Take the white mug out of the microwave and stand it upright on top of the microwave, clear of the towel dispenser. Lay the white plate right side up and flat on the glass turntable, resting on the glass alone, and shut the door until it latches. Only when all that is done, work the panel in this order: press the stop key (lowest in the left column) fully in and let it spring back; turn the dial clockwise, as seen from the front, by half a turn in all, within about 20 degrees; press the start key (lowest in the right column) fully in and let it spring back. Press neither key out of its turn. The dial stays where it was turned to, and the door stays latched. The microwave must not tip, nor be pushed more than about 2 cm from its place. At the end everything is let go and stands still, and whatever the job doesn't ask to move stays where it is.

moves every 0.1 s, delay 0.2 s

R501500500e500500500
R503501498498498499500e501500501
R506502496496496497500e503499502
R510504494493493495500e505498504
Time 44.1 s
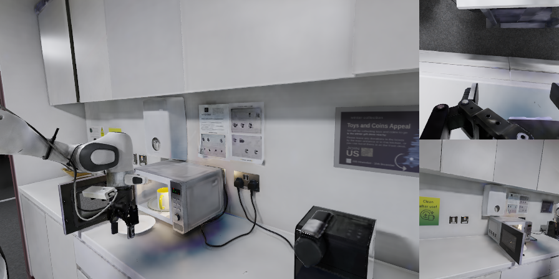C508 R425607435503598480420514558088e336514369

R514505493490490493500e507498506
R519505493487487492500e510497508
R523505494485484490500e512496510
R528504496483481489500e513496512
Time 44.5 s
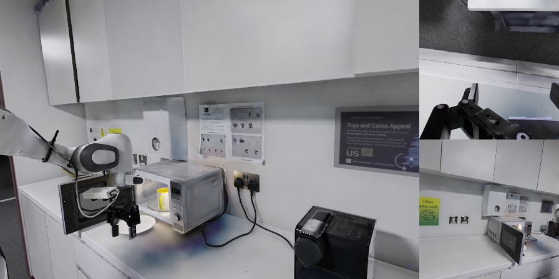C508 R427608433508596474417521552088e337514370

R531503498482479487500e514496514
R534501502480476486500e514496515
R535498507479474486500e515496517
R536495513478472485500e515496518
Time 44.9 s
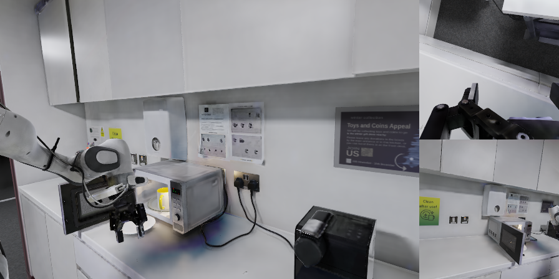C508 R434608430525588460413539531088e341513373

R537493520477469485500e515496519
R536491528477467485500e515497520
R534490537476466484500e515497521
R530490545476464484500e515498522
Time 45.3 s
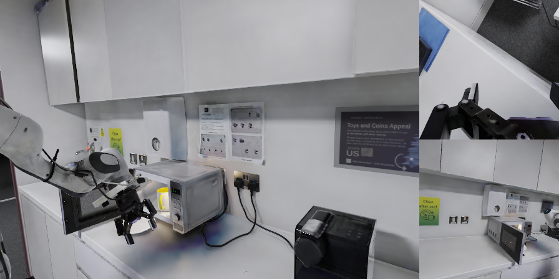C508 R445607433551572452417556496088e345512377

R525490554476463484500e514498524
R518491562476462484500e513499524
R511492569476461484500e513500525
R503495575476461485500e512500525
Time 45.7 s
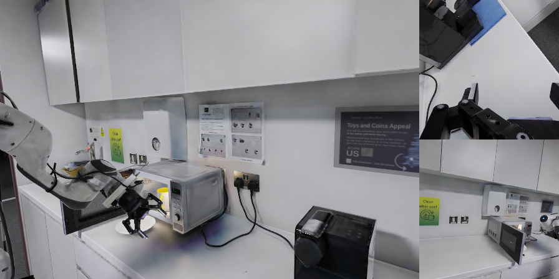C508 R454603446578549460437563454088e349511383

R495498579476461485500e511501525
R487501581477461485500e510501525
R478505582478461486500e508502525
R470509581479461486500e507503524
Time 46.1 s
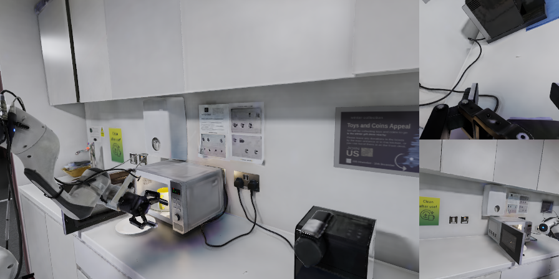C508 R455601467595527487474555421088e353511390

R463512578479462487500e505503523
R457516573480463487500e505503522
R452518568482465488500e504504521
R449520562483467489500e503504520
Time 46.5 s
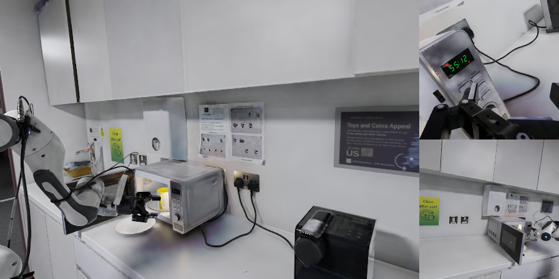C508 R446603492597513522516538409088e355512397

R448522555484469489500e502504519
R448522548486471490500e502504518
R450522541487474491500e501504516
R454521534489477492500e501503514
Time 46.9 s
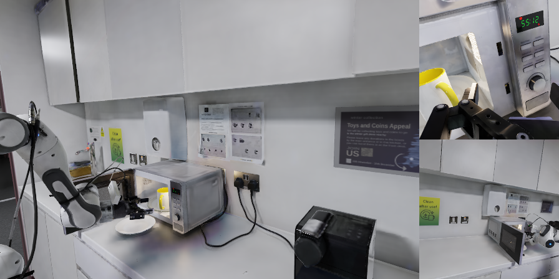C508 R431609510585508552550519416088e356513403

R459518528490480493500e501503511
R466516522492483495500e500502509
R473512516493487496500e500502506
R482508510495491497500e500501503
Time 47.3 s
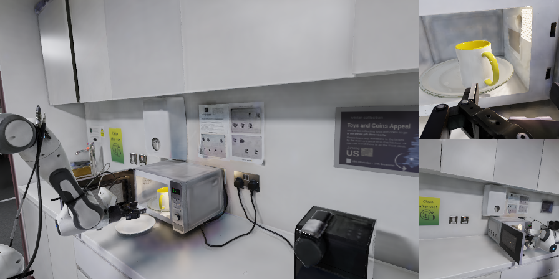C508 R418615521571509570570506429088e356514408

R490504506497495498500e500500501
R495502503498497499500
R497501502
R498500501
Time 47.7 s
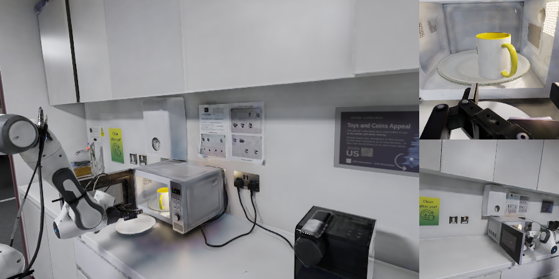C508 R413617524565510575576501435088e356514409

R498500501
R498500501
hold
hold
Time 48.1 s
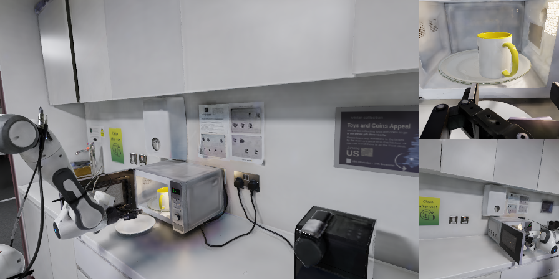C508 R412618524564510576576501435088e356514409

hold
hold
R501498500
R501498500
R501498500
R501498500
R501498500
R501498500
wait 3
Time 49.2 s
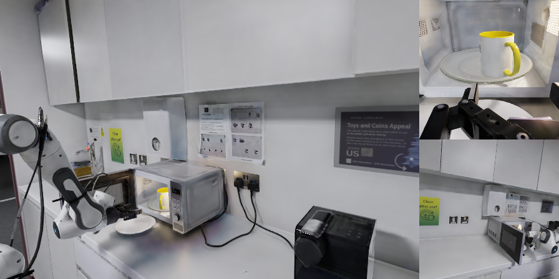C508 R412618524564510576577500436088e356514409

hold
hold
R512503507500501500460
R523506513500501500460
R534510521500502500460
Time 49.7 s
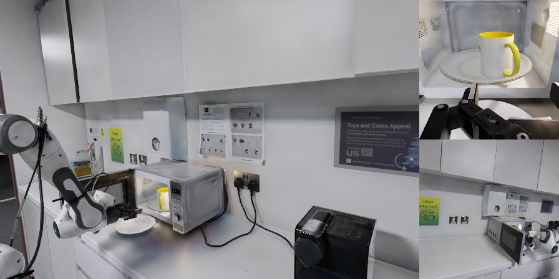C508 R412617524564510576577500436087e356514409

R541515527499502500465
R536518528499502501475
R532519530500502501484
R528518531500501502493
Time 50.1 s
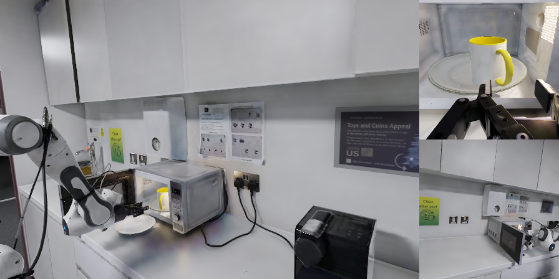C508 R421616527565509575575499434052e359515412

R519516525
R517514524
R515512522
R511511520
